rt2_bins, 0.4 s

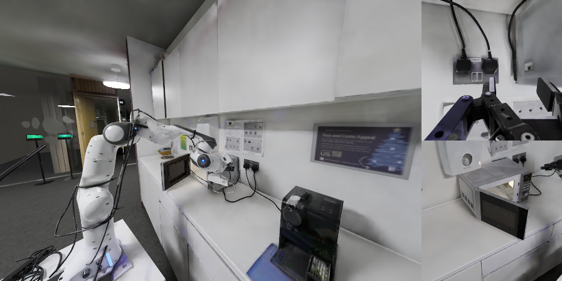R 661 -332 245, 91 10 -41, -10 99 1, 53. Camera -68 -763 562, 76 63 -14, 64 -77 -1

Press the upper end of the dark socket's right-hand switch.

0 164 126 130 130 106 122 100
